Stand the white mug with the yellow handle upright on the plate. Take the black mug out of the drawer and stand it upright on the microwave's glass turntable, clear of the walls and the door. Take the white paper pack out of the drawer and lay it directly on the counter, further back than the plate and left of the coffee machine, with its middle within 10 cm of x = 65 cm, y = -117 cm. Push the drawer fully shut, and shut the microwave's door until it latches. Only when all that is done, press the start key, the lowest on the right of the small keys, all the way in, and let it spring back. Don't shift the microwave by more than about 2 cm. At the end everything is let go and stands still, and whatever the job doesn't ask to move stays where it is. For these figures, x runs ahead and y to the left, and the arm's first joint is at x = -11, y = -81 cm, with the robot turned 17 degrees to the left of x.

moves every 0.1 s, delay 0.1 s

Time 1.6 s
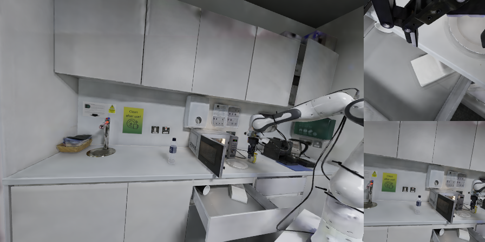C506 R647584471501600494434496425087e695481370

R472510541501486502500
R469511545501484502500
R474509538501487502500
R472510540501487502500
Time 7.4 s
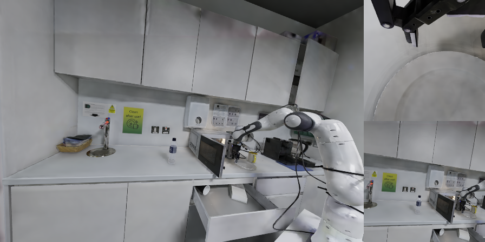C506 R641610514500600499488499401087e675496410

R504495493
R504497493
R504497494
R504497494
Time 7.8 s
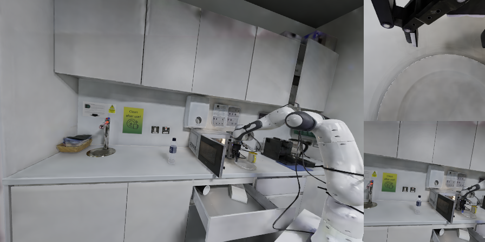C506 R641609513500600499488499401087e675496409

R504497494
R504497495
R503498497
R502499499
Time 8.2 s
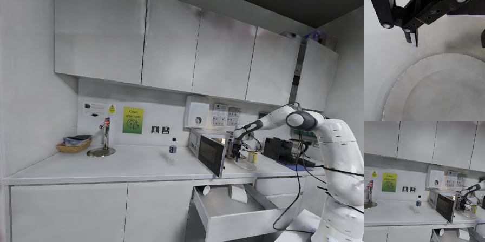C506 R641609512501600499487500401087e675495408

hold
R500501502
R499502502
R499501502
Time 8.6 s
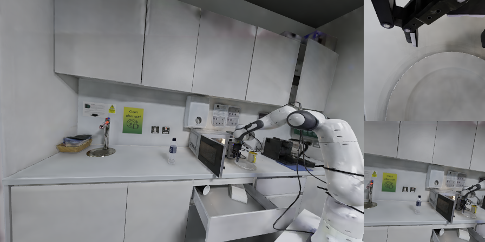C506 R642608511501600499487500401087e676494407

R499501502
R499501503
R499501503
R499501503
R499501503
R510486504501507501460
R520471505500515501460
R530457506500521501461
R535447505499524501471
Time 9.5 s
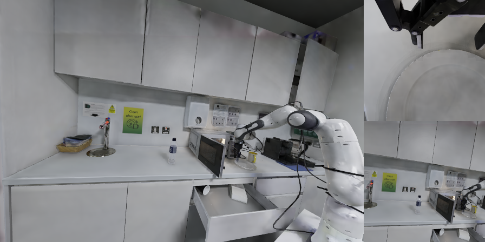C506 R648602514501600501473502404060e678493405

R538447504498526501480
R539452505498526501490
R540463508497525501500
R540472511497524500500
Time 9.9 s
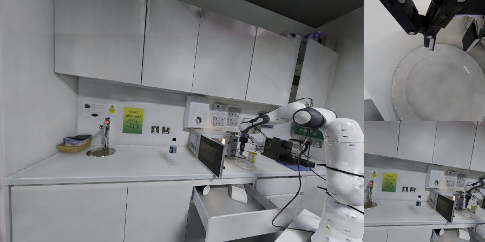C506 R658590517501600502451502413044e681490402

R532481510497519500500
R531488514497517501500
R532492517497517501500
R532495519496517501500
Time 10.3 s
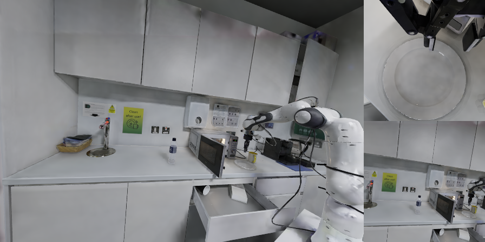C506 R670584520501600503435503424044e684490403

R534498522496517501500
R534501525496517502500
R532502526497517503500
R533503528497518503500
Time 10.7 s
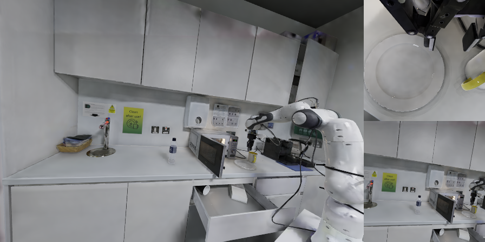C506 R683583526503600502423504436044e685492406

R534502528497518503500
R532502528497518503500
R533502528497518503500
R532502529497517503500
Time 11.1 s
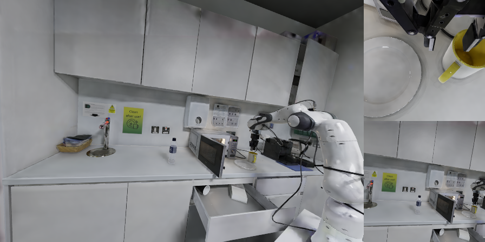C506 R695583533503600502413504452044e687496413

R530503528497516503500
R520503522497512503500
R515503520497510504500
R511503517497509504500
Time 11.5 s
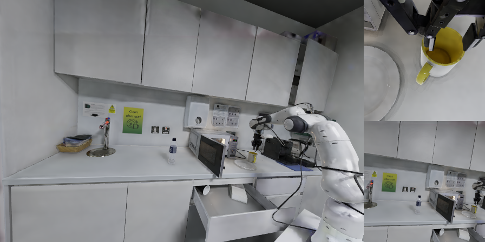C506 R705584539503600502407504464044e688500418

R510502516497509504500
R510502514497508503500
R508502513497506503500
R505503511498505504500
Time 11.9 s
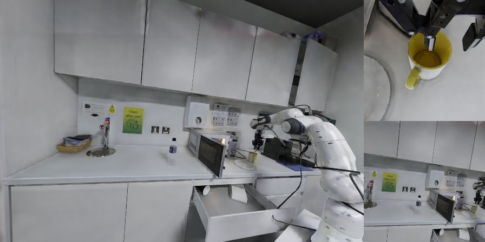C506 R711583542504600501404504473044e690504422

R503503510498504504500
R503503509498504504500
R503502508497504504500
R502502507497504504500
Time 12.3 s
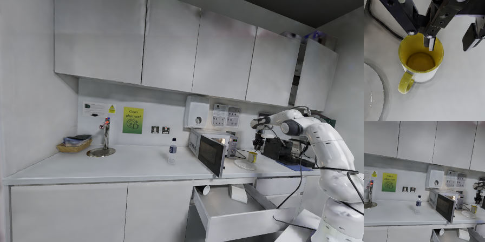C506 R713583544503600501403503476044e691505424

R500503506498502504500
R497503505498501504500
R495503504498501504500
R494503503498501504500
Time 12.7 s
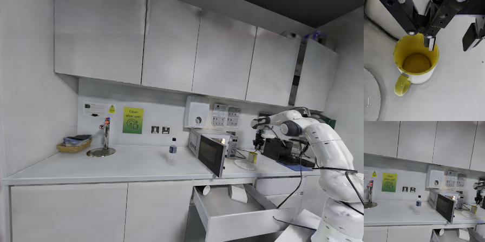C506 R714583545503600501403504478044e691506425

R494503502498500504500
R495503502497500504500
R496503502498500503500
R498502503
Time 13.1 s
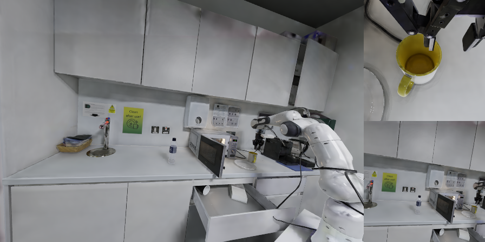C506 R713584545501600500402501479044e691507426

R499501502
hold
hold
hold
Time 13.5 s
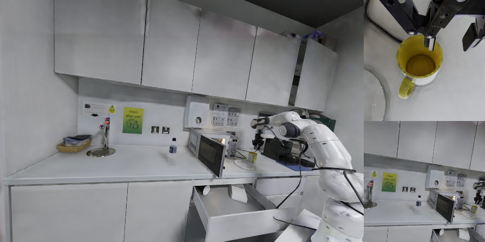C506 R713584546500600499402500479044e691509428

hold
hold
hold
hold
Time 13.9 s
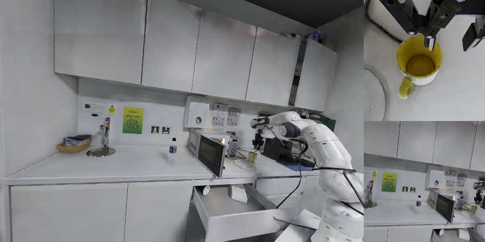C506 R713584546500600499402500478044e691509428

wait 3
R499509498
R499519497
R498526497
R498528499
R498526502
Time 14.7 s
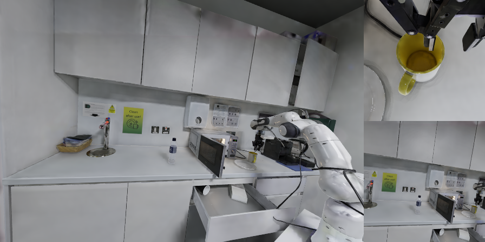C506 R713589544499600497402499478044e691509428

R499519504
R499516504
R499513505
R498513505
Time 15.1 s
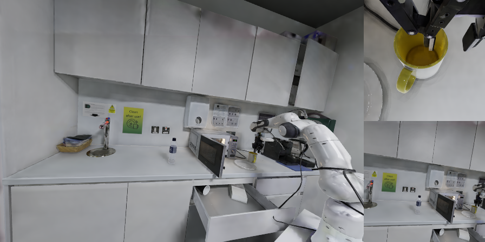C506 R713593543499600497402499478044e691509428

R498514505
R498515504
R499515504
R499512504
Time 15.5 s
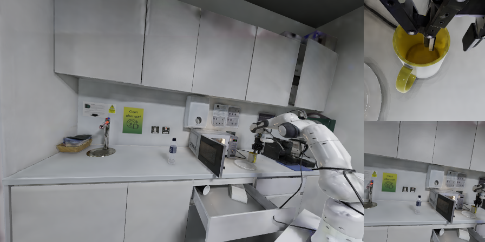C506 R712596543499600497402498478044e691510428

R499509505
R499507505
R499505505
R499505505
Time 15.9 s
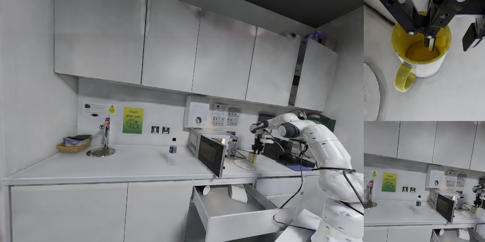C506 R712597543499600497402498478044e691510428

R499505505
R499505504
R499503502
hold
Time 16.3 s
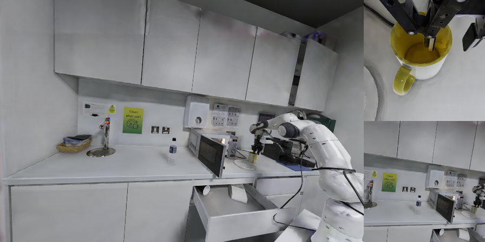C506 R712598544500600499402500478044e691510428

hold
hold
hold
R501499500500500500460
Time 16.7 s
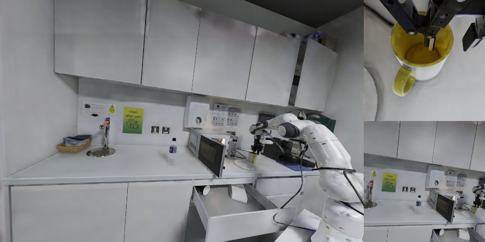C506 R712599545500600499402500478044e690510428

R501499500500500500460
R501499500500500500460
R501499500500500500468
R500499500500500500478
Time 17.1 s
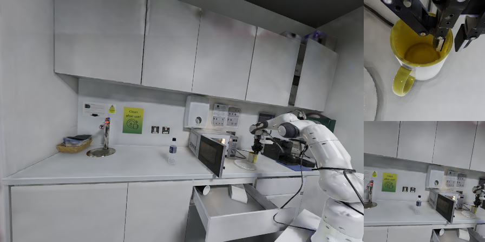C506 R712599545500600499402500478012e691510428

R500499500500500500487
R500499499499500500494
R500499499499500500494
R500499499499500500494
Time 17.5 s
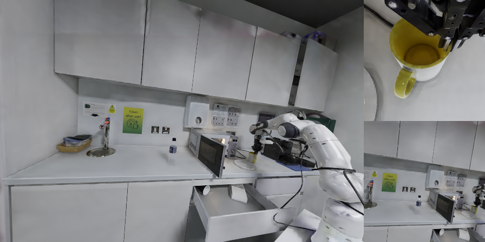C506 R712599545500600500402500478006e690509428

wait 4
R497481497
R494463494
R484462486
R474466477
R467475468
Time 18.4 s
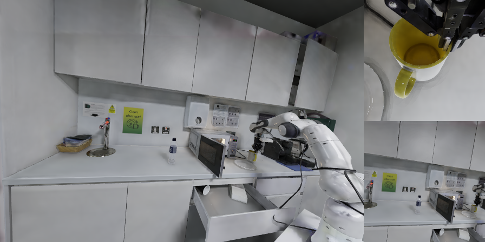C506 R709592543499600499403499477006e689507426

R464485460
R464491456
R465494456501502498494
R477495467503502498494
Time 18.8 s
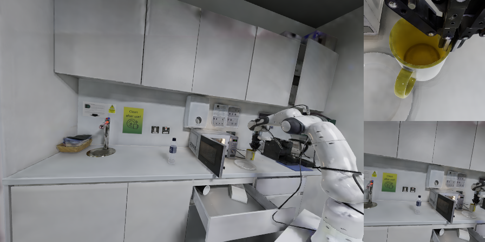C506 R697589534498600496403497477006e687501419

R477495468503502498494
R475495467504501498494
R470495464504501498494
R476494471504501498494
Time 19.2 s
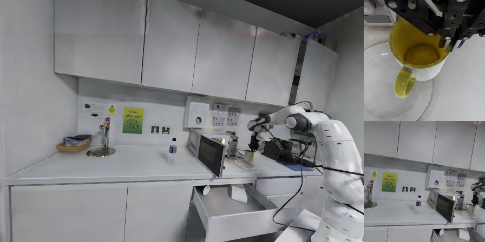C506 R689590526499600496403498477006e685495412

R474494470504501498494
R475495471504501498494
R475496472504501499494
R477496474504501499494
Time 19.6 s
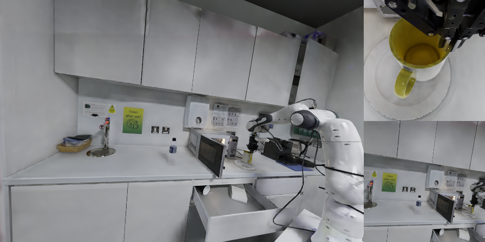C506 R681591518499600496403498477006e684492405

R484501481504501499494
R491504487504501498494
R496507492504501498494
R498507496504501498494
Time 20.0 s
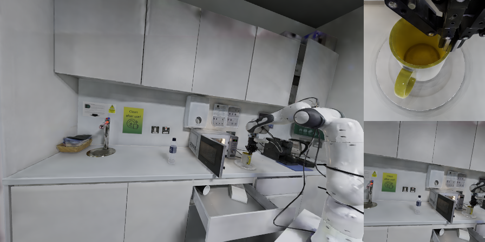C506 R677593514498600495403497477006e684490402

R498505497504501498494
R497503499504501498494
R497502500504501498494
R497503501504501498494
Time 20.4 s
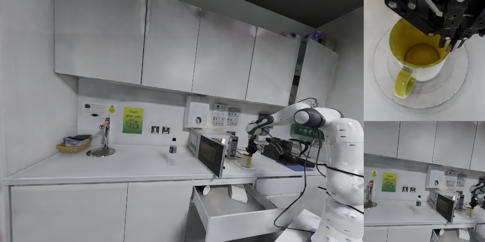C506 R677596513499600495403498477006e684490402

R497503502504501498494
R497501502504501498494
R497500503504501498494
R498500502504501498494
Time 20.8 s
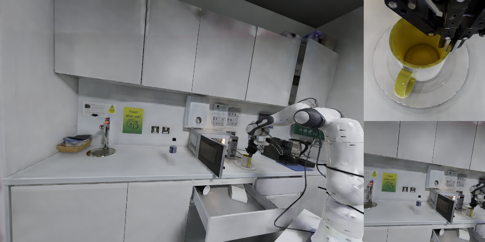C506 R677597513499600496403498477006e684490402

R498500502504501498494
R498500502504501498494
R498500502504501498494
R498500500503501499494
R499500498
R500500498
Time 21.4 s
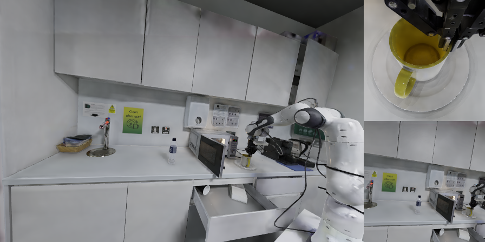C506 R676597514500600499402499478006e684490401

R500500498
hold
hold
hold
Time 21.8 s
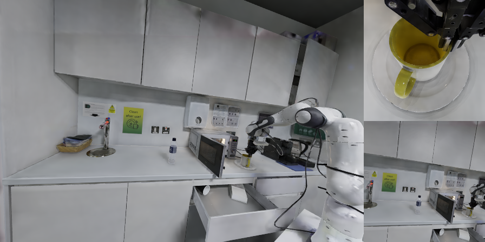C506 R676597513500600499402500478006e685489401

hold
hold
R501500499500500500528
R501500499500500499528
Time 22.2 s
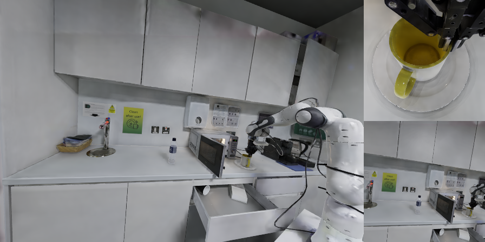C506 R676597513500600499402500478007e685489401

R501500499500500499527
R500499501500500500517
R500499501500500500508
hold
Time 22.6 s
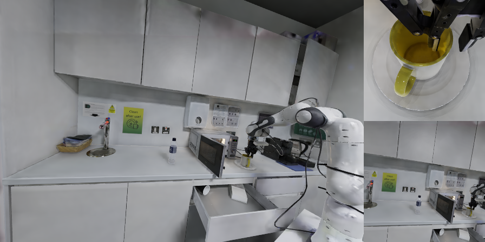C506 R676597513500600499402500478034e685489400

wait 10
R499478497501500499500
R498456493502501499500
R494457478506502496500
R490466462508503494500
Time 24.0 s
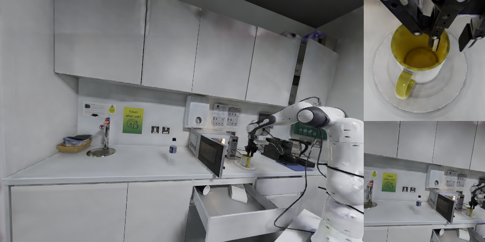C506 R676590514502600503402502479034e686487396

R487482448509504493500
R488495455507503496500
R488503454509503496500
R490506453510503495500
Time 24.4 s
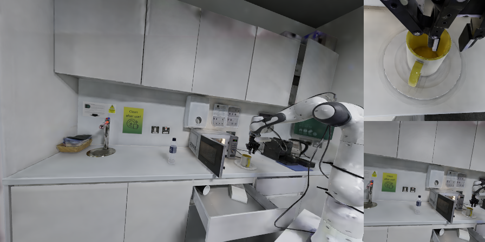C506 R673584503509599510402511484034e691483383

R488507449512504494500
R489505458510502496500
R486505457510502497500
R485505457511502497500
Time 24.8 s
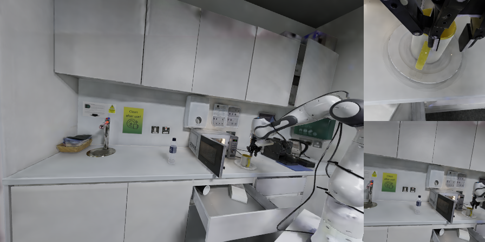C506 R670586492517597519403519488034e695481372

R482507453513503496500
R486507462510502497500
R483509464510501499500
R481510467510500500500
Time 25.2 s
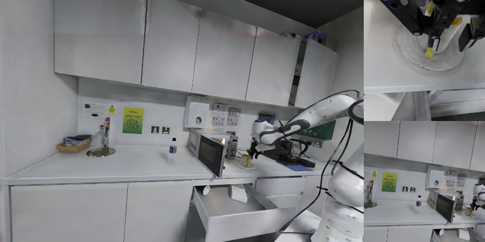C506 R664587481522593529403524493034e698481363

R476513466511500500500
R482511473509500500500
R479513476508499501500
R476514479508498503500
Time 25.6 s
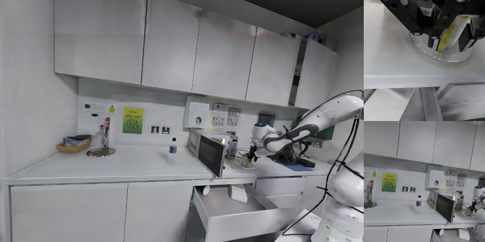C506 R656591473522590537403525495034e698481358

R470517479509498504500
R478514484507498503500
R476516484507498503500
R473517486507497504500
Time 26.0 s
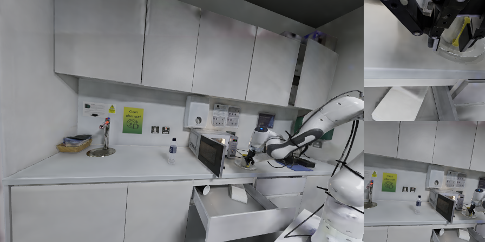C506 R647595468518587545403523495034e697481356

R467520484508497504500
R474517487506498503500
R472520487505498503500
R469521488506497504500
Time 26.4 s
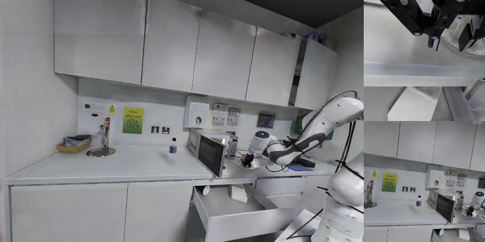C506 R638598463515584553402520495034e694481356

R463524487507497505500
R472521489504498504500
R470522488503498504500
R466522489504497504500
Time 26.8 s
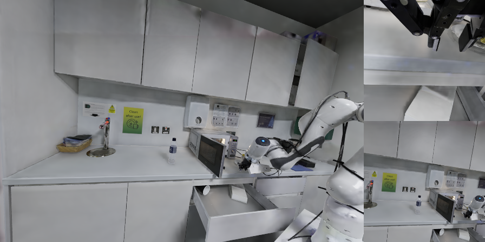C506 R629603459510580559402517493034e690481358

R460523488506497505500
R466519491504498504500
R465522492504497504500
R464523495505497504500
